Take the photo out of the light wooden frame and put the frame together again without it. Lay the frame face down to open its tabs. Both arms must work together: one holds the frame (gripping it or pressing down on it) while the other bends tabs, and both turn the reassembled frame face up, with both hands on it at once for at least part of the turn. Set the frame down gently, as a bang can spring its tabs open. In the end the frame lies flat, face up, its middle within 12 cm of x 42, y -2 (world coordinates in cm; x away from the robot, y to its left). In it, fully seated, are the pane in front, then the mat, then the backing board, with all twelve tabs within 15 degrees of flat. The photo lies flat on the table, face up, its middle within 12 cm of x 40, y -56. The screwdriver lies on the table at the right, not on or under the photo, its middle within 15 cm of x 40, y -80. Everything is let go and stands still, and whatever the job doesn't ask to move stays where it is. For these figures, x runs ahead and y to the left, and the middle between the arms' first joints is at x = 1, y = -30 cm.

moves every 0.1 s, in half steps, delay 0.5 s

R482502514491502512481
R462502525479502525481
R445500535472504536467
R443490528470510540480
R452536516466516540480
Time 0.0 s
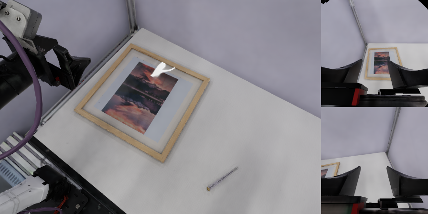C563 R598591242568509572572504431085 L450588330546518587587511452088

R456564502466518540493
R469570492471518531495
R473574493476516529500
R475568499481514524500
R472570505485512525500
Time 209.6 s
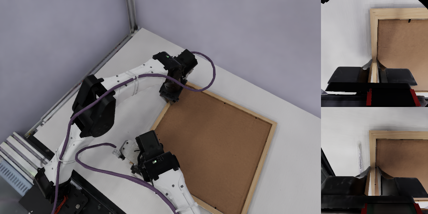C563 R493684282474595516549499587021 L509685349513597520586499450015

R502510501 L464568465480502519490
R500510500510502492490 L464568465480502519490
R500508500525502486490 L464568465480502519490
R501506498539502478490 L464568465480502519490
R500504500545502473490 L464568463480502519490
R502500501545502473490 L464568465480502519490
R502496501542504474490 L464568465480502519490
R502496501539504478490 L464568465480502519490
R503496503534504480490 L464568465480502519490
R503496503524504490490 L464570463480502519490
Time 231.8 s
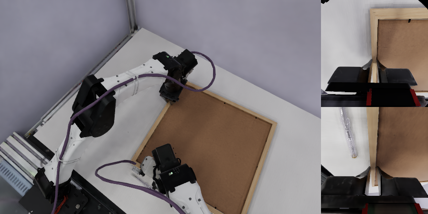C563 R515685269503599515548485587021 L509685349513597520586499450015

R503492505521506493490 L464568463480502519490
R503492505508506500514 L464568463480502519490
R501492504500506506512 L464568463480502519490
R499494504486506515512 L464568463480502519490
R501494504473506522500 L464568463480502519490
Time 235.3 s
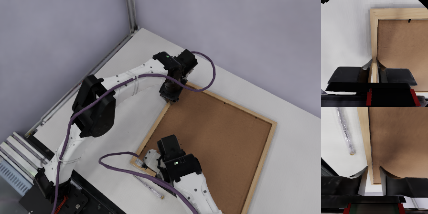C563 R517680272495600504551499586040 L509685349513597520586499450015

R500470492 L464568463480502519490
R499472498 L464568463480502519490
R499476502 L464570463480502519490
R499482504 L464568463480502519490
R499492502 L464568463480502519490
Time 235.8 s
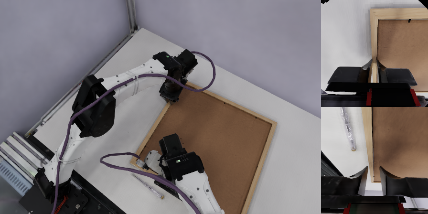C563 R518680270496600501550501587040 L509685349513597520586499450015

L464568463480502519490
R500504500 L464570463480502519490
R500504500 L464568463480502519490
R500504500 L464568463480502519490
R500504500 L464570463480502519490
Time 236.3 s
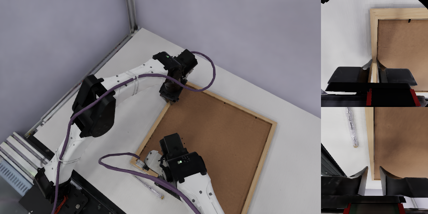C563 R518676270495600502550500587040 L509685349513597520586499450015

R500504500 L464568463480502519490
R500504500 L464568463480502519490
R500504500 L464570463480502519490
R500504500 L464570463480502519490
R500504500 L464568463480502519490
R500504500 L464568463480502519490
R500504500 L464570463480502519490
L464570463480502519490
L464568463480502519490
R494520500496500499500 L464568463480502519490
R487534501 L464568463480502519490
R484544500492500498500 L464568463480502519490
R484548498492502498500 L464568463480502519490
R489542495490502497500 L464568463480502519490
R495528496492504498500 L464568463480502519490
R497528495492504498500 L464568463480502519490
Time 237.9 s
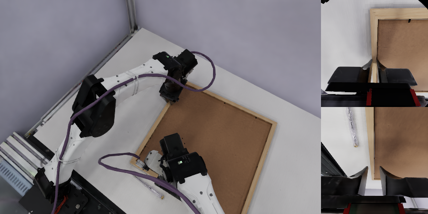C563 R518676270495600503550500587040 L509685349513597520586499450015

R498534493492504498500 L464570463480502519490
R497534495492504498500 L464568463480502519490
R498534493490504497500 L464568463480502519490
R498536491490504497500 L464570463480502519490
R498536491491504495500 L464570463480502519490
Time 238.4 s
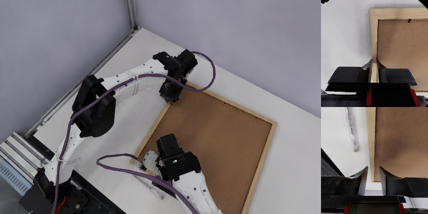C563 R516680270496600501548501588040 L509685349513597520586499450015

R498534491490504497500 L464568463480502519490
R498532491490504497500 L464568463480502519490
R500532492490506497500 L464570463480502519490
R500528492492504498500 L464570463480502519490
R500524494492504498500 L464568463480502519490
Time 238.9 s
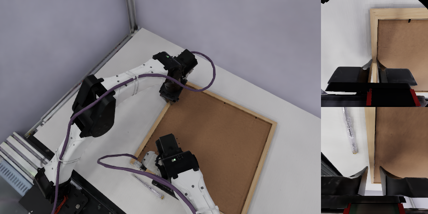C563 R516683271496600500548502588040 L509685349513597520586499450015

R500520494494504498500 L464568463480502519490
R500520492494504498500 L464570463480502519490
R500520492494504498500 L464570463480502519490
R500520492492504498500 L464568463480502519490
R501518490492504498500 L464568463480502519490
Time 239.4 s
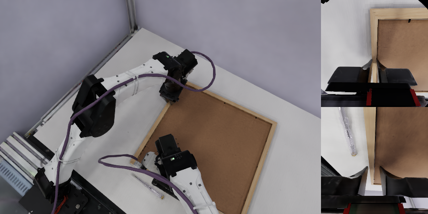C563 R516685271497600499548503588040 L509685349513597520586499450015

R500516492494504498500 L464570463480502519490
R500514492494504498500 L464570463480502519490
R500514492494504498480 L464568463480502519490
R500514492494502498480 L464568463480502519490
R499514489492502498485 L464568463480502519490
R503514497 L464570463480502519490
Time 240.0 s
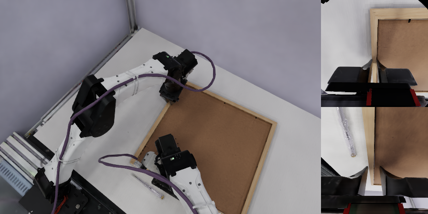C563 R515685271497600499549503587040 L509685349513597520586499450015

R503514497 L464568463480502519490
R504514499 L464568463480502519490
R504514499 L464570463480502519490
R504514499496502499478 L464568463480502519490
R504514499496502499478 L464568463480502519490
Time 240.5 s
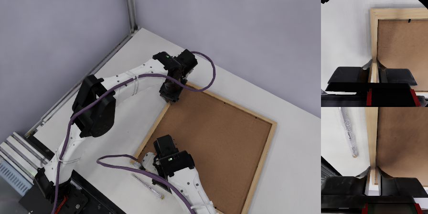C563 R515685270497600497549504587022 L509685349513597520586499450015

R505514504498502499486 L464568463480502519490
R505512504498500499485 L464568463480502519490
R505512504498500499485 L464568463480502519490
R505512504 L464570463480502519490
R505512504 L464568463480502519490
R503512503509500496490 L464568463480502519490
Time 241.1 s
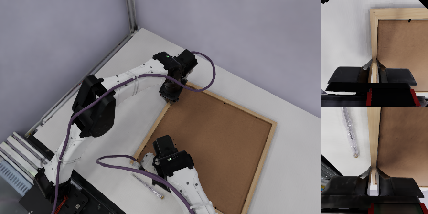C563 R514685269497600496549505587016 L509685349513597520586499450015

R504510501521500493490 L464570463480502519490
R506510502530500490490 L464570463480502519490
R507510504536500489490 L464568463480502519490
R508506502538502483490 L464568463480502519490
R508504502541502478490 L464568463480502519490
R508504502535502478490 L464568463480502519490
R508502502531502479490 L464570463480502519490
R508500502516502488514 L464568463480502519490
R508498502505502495500 L464570463480502519490
R508496502498500501510 L464568463480502519490
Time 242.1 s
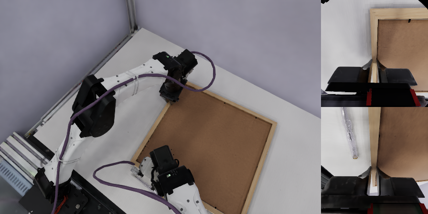C563 R514685269502599516548485586016 L509685349513597520586499450015

R505490504495500505500 L464568463480502519490
R503482503483500510510 L464568463480502519490
R503476503471500517512 L464568463480502519490
R506468500463500523509 L464568463480502519490
R510460492460498524500 L464568463480502519490
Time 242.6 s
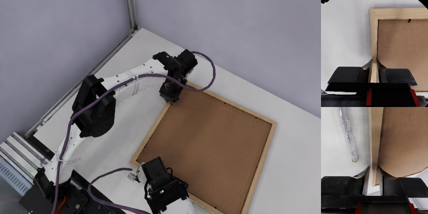C563 R515686269509596525547474584029 L509685349513597520586499450015

R515448483470494519500 L464568463480502519490
R517438482480492513500 L464568463480502519490
R512446480490490508500 L464570463480502519490
R508456488495492505500 L464568463480502519490
R504462495499494504500 L464568463480502519490
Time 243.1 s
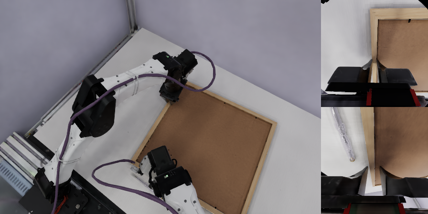C563 R516685271501599510552490585040 L509685349513597520586499450015

R501462502503494503500 L464568463480502519490
R500464506505494504500 L464568463480502519490
R500466508505494504500 L464568463480502519490
R500468508507496504500 L464568463480502519490
R500472506507498504500 L464568463480502519490
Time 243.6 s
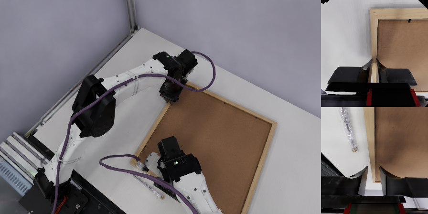C563 R517682268497600500551502586040 L509685349513597520586499450015

R501478504505500504500 L464570463480502519490
R501486502 L464568463480502519490
R501496502 L464570463480502519490
R500502500 L464568463480502519490
L464568463480502519490
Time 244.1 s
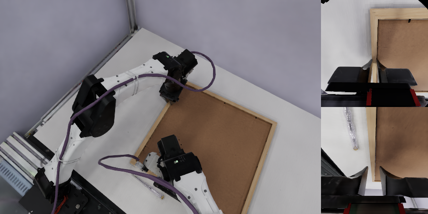C563 R517679269496600500549501587040 L509685349513597520586499450015

L464568463480502519490
R525496486502500499500 L464568463480502519490
R550488470 L464570463480502519490
R560486463 L464568463480502519490
R570496457504500499500 L464568463480502519490
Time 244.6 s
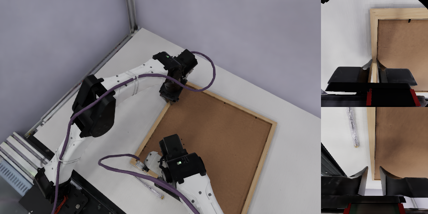C563 R519677268496600501549501587040 L509685349513597520586499450015

R565512458504496499500 L464568463480502519490
R560526454502496499500 L464568463480502519490
R540524474502494499500 L464568463480502519490
R531524486506494500500 L464568463480502519490
R524526490506494500500 L464568463480502519490
R527530485 L464568463480502519490
R525526486 L464568463480502519490
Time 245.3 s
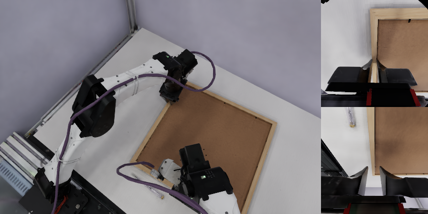C563 R531674260496600503551500586040 L509685349513597520586499450015

R519524491 L464568463480502519490
R515524492 L464570463480502519490
R513522489 L464570463480502519490
R515522490 L464568463480502519490
R516522488 L464568463480502519490
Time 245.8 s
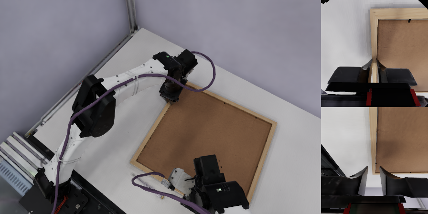C563 R537676257496600505550498587040 L509685349513597520586499450015

R511520491502498501500 L464568463480502519490
R504518493 L464568463480502519490
R502516494 L464568463480502519490
R499514496 L464568463480502519490
R499516496 L464568463480502519490
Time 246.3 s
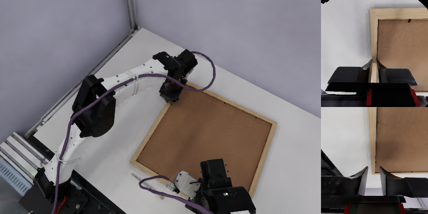C563 R540678256496600506549497587040 L509685349513597520586499450015

R500516494 L464568463480502519490
R500514494 L464568463480502519490
R501508498 L464570463480502519490
R500504500 L464568463480502519490
L464570463480502519490
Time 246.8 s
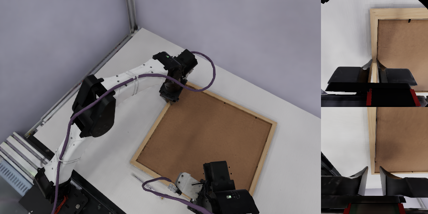C563 R541678255495600507549496587040 L509685349513597520586499450015

L464570463480502519490
L464570463480502519490
L464568463480502519490
R502508499496502499500 L464568463480502519490
R506516500 L464568463480502519490
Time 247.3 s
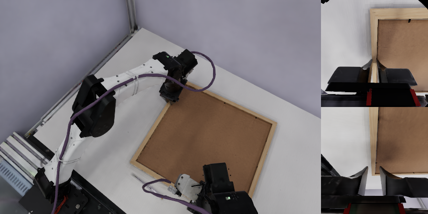C563 R541680255495600507548496587040 L509685349513597520586499450015

R506524500494504498500 L464570463480502519490
R504530499492502500500 L464568463480502519490
R502530499490502499500 L464568463480502519490
R501530496490502499500 L464568463480502519490
R501526498492502500500 L464568463480502519490
R501524498492502500500 L464568463480502519490
R501526498492502500500 L464568463480502519490
R501526498492502500500 L464570463480502519490
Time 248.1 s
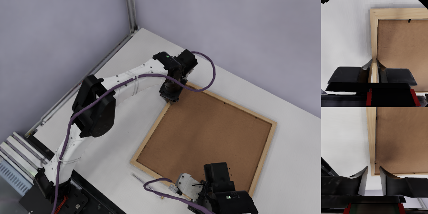C563 R541682255495600506549497587040 L509685349513597520586499450015

R501524498492502500500 L464570463480502519490
R501518498494502498500 L464570463480502519490
R501516498 L464568463480502519490
R501512498 L464568463480502519490
R501512496 L464568463480502519490
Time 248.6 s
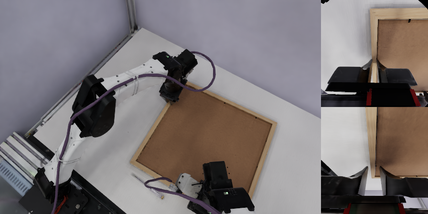C563 R541685255495600503549499587040 L509685349513597520586499450015

R501512496 L464568463480502519490
R501512496 L464568463480502519490
R501512496 L464570463480502519490
R501512496 L464568463480502519490
R501512496494500498480 L464568463480502519490
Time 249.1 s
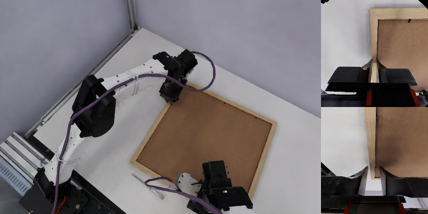C563 R541685255495600503549499587040 L509685349513597520586499450015

R501510496494500498480 L464568463480502519490
R500510494494500500485 L464568463480502519490
R499508496 L464568463480502519490
R501508498 L464568463480502519490
R501508498 L464568463480502519490
R501508498 L464568463480502519490
R501508498496500501478 L464568463480502519490
R501508498496500499478 L464570463480502519490
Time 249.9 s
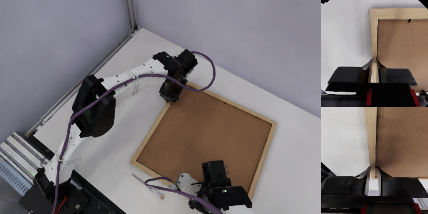C563 R541685255496600503550500587022 L509685349513597520586499450015

R501508498496500499479 L464570463480502519490
R501508498496500499479 L464568463480502519490
R501508498496500499479 L464568463480502519490
R501510498 L464568463480502519490
R501508498 L464568463480502519490
R501508498510500492490 L464568463480502519490
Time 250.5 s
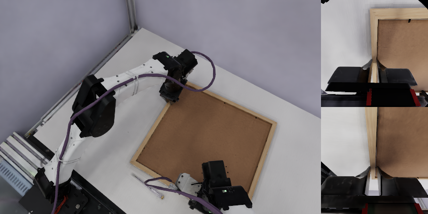C563 R541685255496600503550500587021 L509685349513597520586499450015

R501508498525500484490 L464568463480502519490
R501504498538500475490 L464568463480502519490
R502502499545502471490 L464570463480502519490
R504498499543504470490 L464568463480502519490
R504496499543504472490 L464568463480502519490
R504496499538506475490 L464570463480502519490
R504496499535506478490 L464568463480502519490
R506496502525506486490 L464568463480502519490
R506498502515506492490 L464568463480502519490
R506498502504506499514 L464570463480502519490
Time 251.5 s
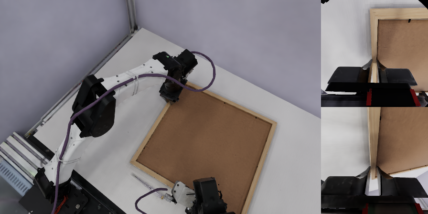C563 R541685255510595528545471584021 L509685349513597520586499450015

R505498504497506503513 L464570463480502519490
R505498504483506510514 L464570463480502519490
R503500503471504517500 L464568463480502519490
R499494510463504523500 L464570463480502519490
R496494507459500528500 L464570463480502519490
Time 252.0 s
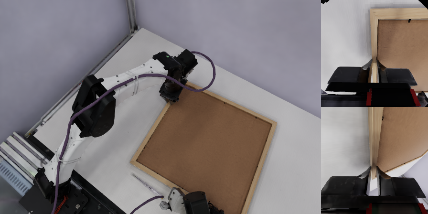C563 R541684254517590539543457580023 L509685349513597520586499450015

R492498498455496527500 L464568463480502519490
R491502494455494529500 L464568463480502519490
R492504492465494522478 L464568463480502519490
R492504492477494516478 L464568463480502519490
R491506494491494510472 L464568463480502519490
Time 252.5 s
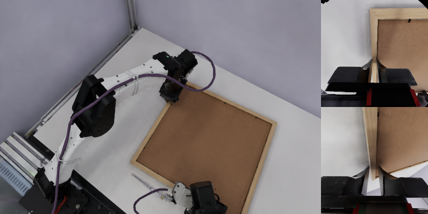C563 R542686255510597524550475583031 L509685349513597520586499450015

R497502503500496506485 L464568463480502519490
R497500503511496499485 L464568463480502519490
R497498503521496493485 L464570463480502519490
R497496503531496486490 L464568463480502519490
R499496504539498478490 L464568463480502519490
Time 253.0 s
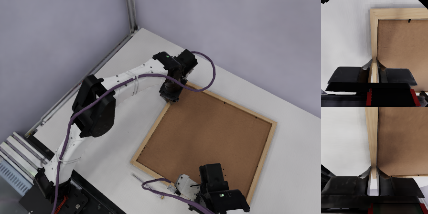C563 R542685254500600505551496586016 L509685349513597520586499450015

R499494502535502478490 L464568463480502519490
R501494504530504481490 L464570463480502519490
R501492502515504490514 L464568463480502519490
R499490502505502495500 L464568463480502519490
R499488502498502501511 L464568463480502519490
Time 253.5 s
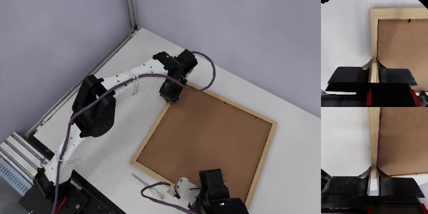C563 R541685254505598518548482586017 L509685349513597520586499450015

R499488504495502503500 L464568463480502519490
R499480504483502510510 L464570463480502519490
R497470510475502516511 L464570463480502519490
R502462509467502522509 L464570463480502519490
R505462497462500525500 L464568463480502519490
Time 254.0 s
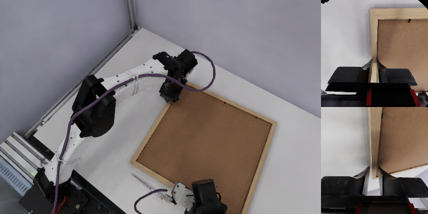C563 R541685253509597523547475585029 L509685349513597520586499450015

R509456484468496518500 L464568463480502519490
R510450478478494513500 L464570463480502519490
R504456478486494506500 L464568463480502519490
R500466485493494504500 L464570463480502519490
R498472493 L464568463480502519490
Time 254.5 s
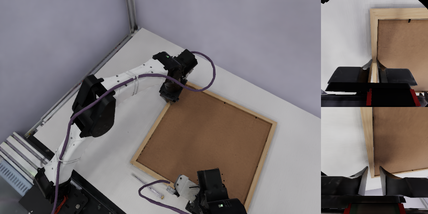C563 R542682257501599511552490585039 L509685349513597520586499450015

R498476499 L464568463480502519490
R499476504 L464568463480502519490
R498476506 L464570463480502519490
R500478506 L464570463480502519490
R501484504 L464570463480502519490
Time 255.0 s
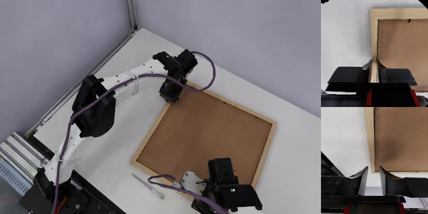C563 R544679254496600501551501586039 L509685349513597520586499450015

R500488500 L464568463480502519490
R499492502 L464570463480502519490
R499494502 L464568463480502519490
L464568463480502519490
L464568463480502519490
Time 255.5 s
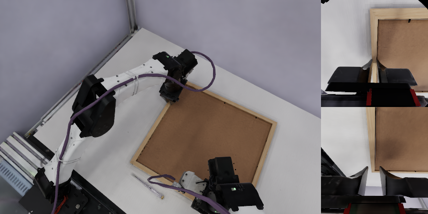C563 R543677254496600500550502587039 L509685349513597520586499450015

L464568463480502519490
R507472498500500500492 L464570463480502519490
R514444494500500500492 L464570463480502519490
R520418489500500500494 L464568463480502519490
R516430486 L464568463480502519490
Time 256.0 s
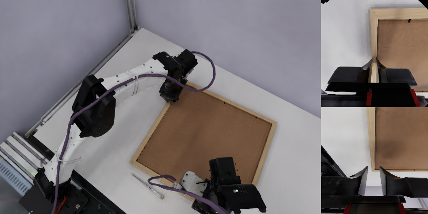C563 R544676254495600501550501587039 L509685349513597520586499450015

R515432475496500499492 L464568463480502519490
R516436471492500500492 L464570463480502519490
R518434472490500499494 L464568463480502519490
R515446481491508504500 L472544472487502517490
R508466486492514506500 L482520481492502512490
R504484486489520509500 L490496491499500510490
